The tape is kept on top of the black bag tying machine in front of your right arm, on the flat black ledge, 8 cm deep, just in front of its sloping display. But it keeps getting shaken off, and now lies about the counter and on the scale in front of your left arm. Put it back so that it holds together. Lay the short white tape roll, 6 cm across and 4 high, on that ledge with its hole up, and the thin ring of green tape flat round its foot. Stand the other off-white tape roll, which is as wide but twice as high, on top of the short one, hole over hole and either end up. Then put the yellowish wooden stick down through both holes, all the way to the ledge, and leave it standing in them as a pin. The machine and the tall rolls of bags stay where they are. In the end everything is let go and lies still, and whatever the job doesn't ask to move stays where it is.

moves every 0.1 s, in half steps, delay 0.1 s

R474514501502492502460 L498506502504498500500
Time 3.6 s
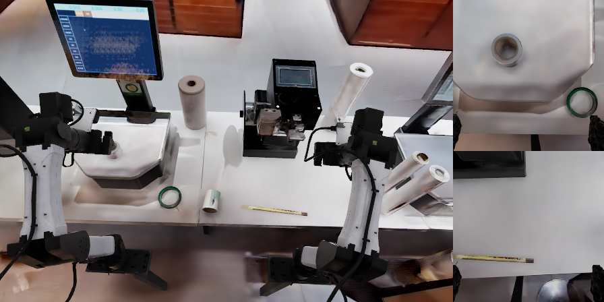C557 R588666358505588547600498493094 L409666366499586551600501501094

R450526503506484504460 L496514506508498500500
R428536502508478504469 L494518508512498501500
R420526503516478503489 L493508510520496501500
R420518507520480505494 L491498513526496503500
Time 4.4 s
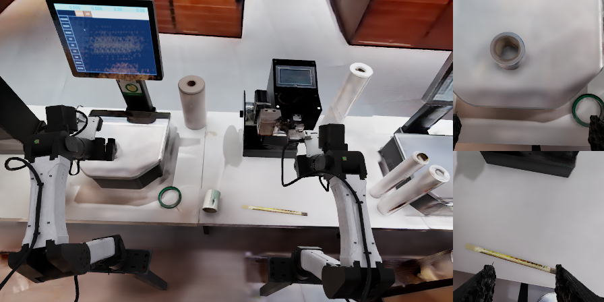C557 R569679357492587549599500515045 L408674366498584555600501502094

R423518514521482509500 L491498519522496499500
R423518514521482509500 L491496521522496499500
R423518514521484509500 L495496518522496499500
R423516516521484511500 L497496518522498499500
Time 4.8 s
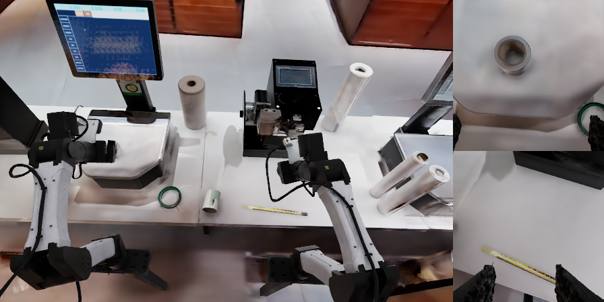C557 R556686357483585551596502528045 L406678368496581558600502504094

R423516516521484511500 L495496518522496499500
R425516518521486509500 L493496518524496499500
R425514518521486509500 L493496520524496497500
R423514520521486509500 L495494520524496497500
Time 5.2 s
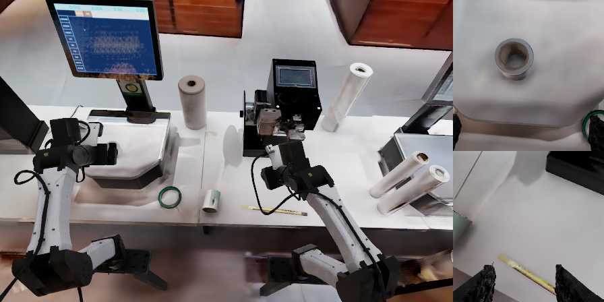C557 R541693357473581552591504542045 L405682369495578562600502506094

R425516522519488509500 L495492520526498497500
R423522522517486509500 L497494520526498497500
R421526523517486509500 L497492520526498497500
R419526521517486509500 L499490522526498497500
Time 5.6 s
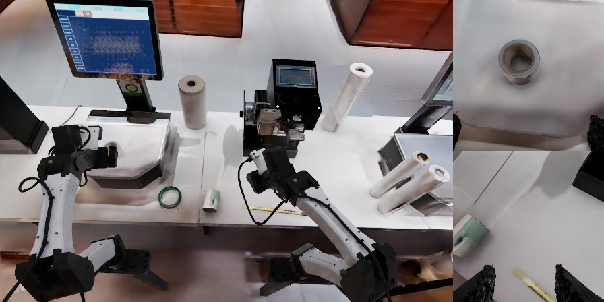C557 R529698357465578552585504552045 L404685370493574566600502508094

R417524521517484511500 L499488522528498496500
R417520521519484511500 L499488520528498496500
R417520521519484511500 L499486520530498498500
R415520519519482511500 L497484522530498498500
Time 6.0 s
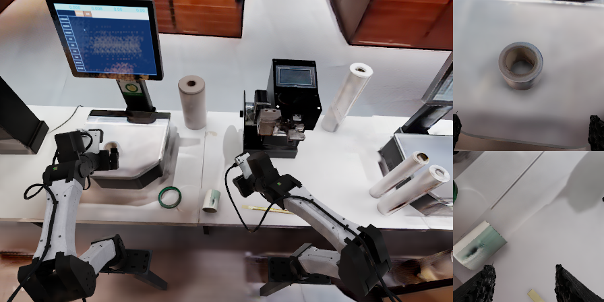C557 R517706358457575551579503561045 L403689371492570571600502510094

R415522521519482511500 L497484522530498498500
R415522519517484511500 L497482522528498496500
R413522517515488509500 L497482522528498496500
R411520515515488509500 L497482524526498497500
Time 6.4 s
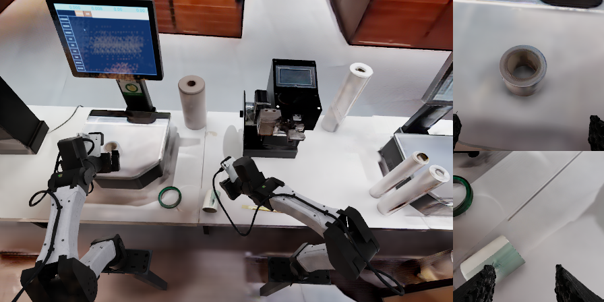C557 R507712358452572550573503568045 L403691372490566575599502511094

R413518517515490509500 L499484522526500497500
R413514521515492511500 L499482522526500499500
R409508523515494513500 L499482522526500499500
R403502526515496513500 L499482522524500499500
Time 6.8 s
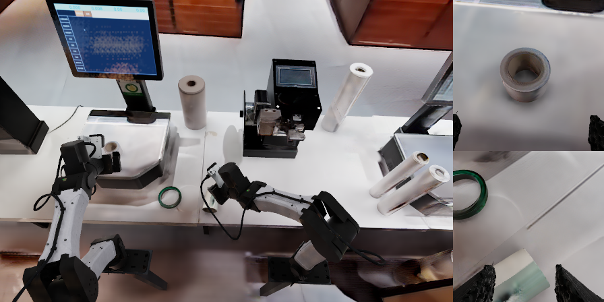C557 R495721357448572546567501574045 L402694374489562578599501513094

R400494530515496515500 L499482524524500499500
R400496530515498515500 L499482524522500499500
R404502530515498515500 L499486526522500497500
R429494524513500513500 L499482522518500497500
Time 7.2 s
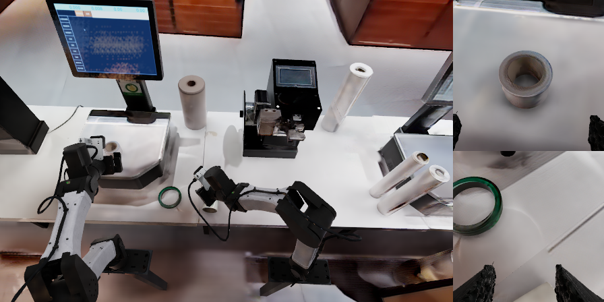C557 R483727358445570545563500577045 L402697375489558581599501513094

R435494524511500513500 L501486522516500497500
R439492525511500513500 L501488522514500497500
R435496526511498513500 L501492520514500497500
R447492519509500512500 L501490516512500497500
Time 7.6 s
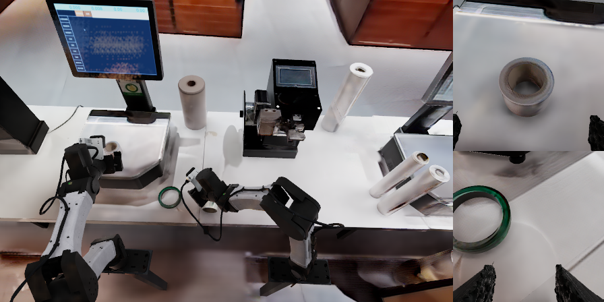C557 R474732360442568545561499579045 L401697377488555583599500514094

R457492516509498510500 L501488516512500499500
R459490520509498512500 L501486516512500499500
R461494520509498512500 L501490514510500499500
R463496518509498510500 L499492514510500497500
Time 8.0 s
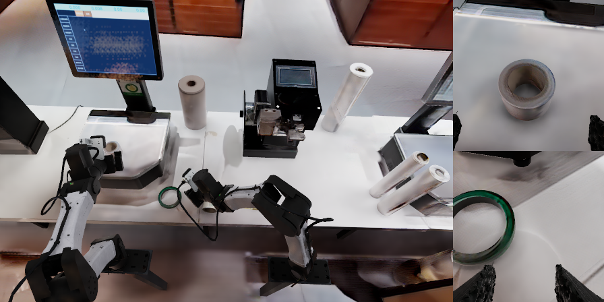C557 R471735360441567545560499580045 L401698378488554584599500514094

R465494516509496510500 L499490514510500497500
R463490516509496510500 L499490512510500497500
R463490514509494510500 L503490512510500497500
R463490514509494510500 L503490512510500497500
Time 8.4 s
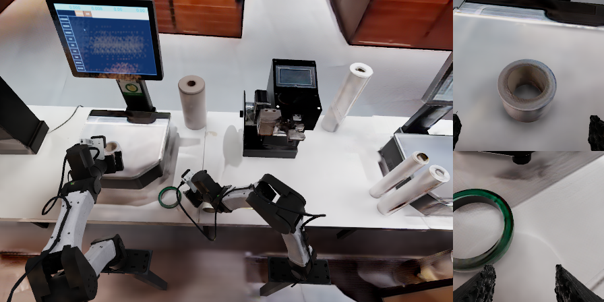C557 R470738362441566546560499580045 L401699378488553584599500514094

R467486512508494508500 L503488512510500497500
R471482510506496508500 L501486510508500500500
R473478510506496508500 L501486510508500500500
R473480510506496508500 L501486510508500500500
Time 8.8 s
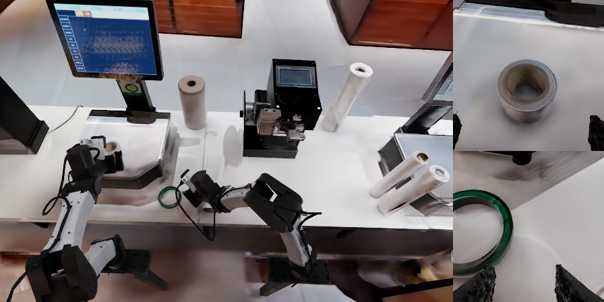C557 R469739362440566546560499580045 L401699379488553584599499515094

R474480507506496508500 L501486510508500500500
R474480507506496508500 L500488508508500500500
R478484505506496506500 L500492506
R484492503 L502496502
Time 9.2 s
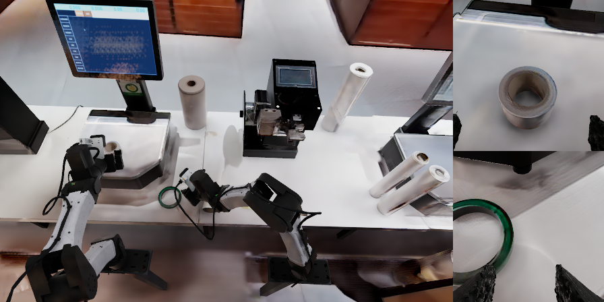C557 R467738363439564547560498580045 L400698380488551585599499515094

R492498498
hold
hold
hold
